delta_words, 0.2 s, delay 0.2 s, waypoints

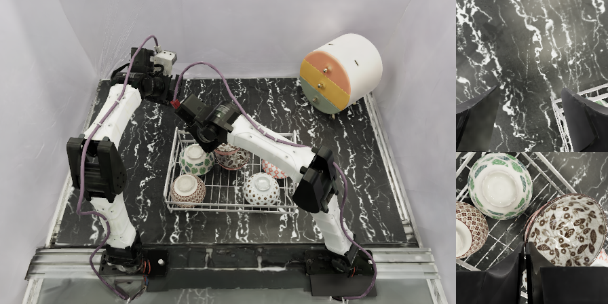R -66 770 501, -21 84 50, 76 -18 62, 3. L -212 766 680, 25 73 64, 93 0 -36, 72. Camera 960, -1 85 52, 100 2 0

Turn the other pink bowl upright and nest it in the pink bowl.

R right 18 down 11 near 3 tipright 7 close 3 L right 4 down 10 away 3 tipnear 1 cw 1 close 1
